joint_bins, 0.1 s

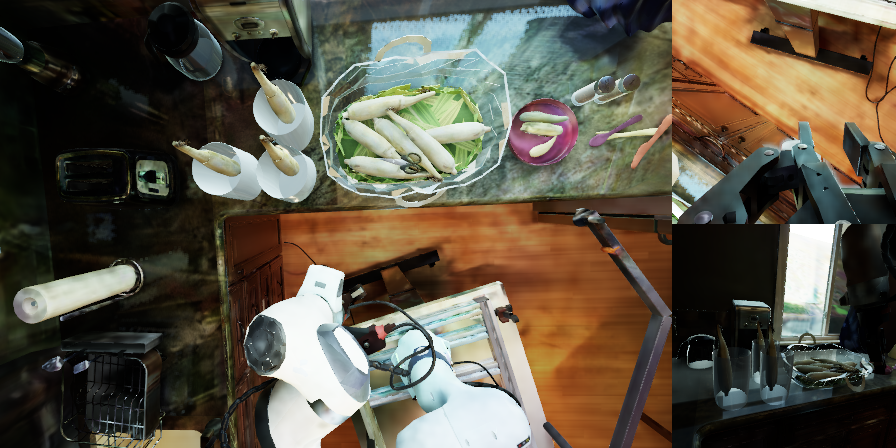R joints 11 -24 18 -149 0 109 10, 286 133 420, -22 -23 -95, -30 94 -16, 28. Camera 490 51 1066, -4 9 -100, -31 -95 -7

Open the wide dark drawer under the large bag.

126 136 131 127 118 135 132 81
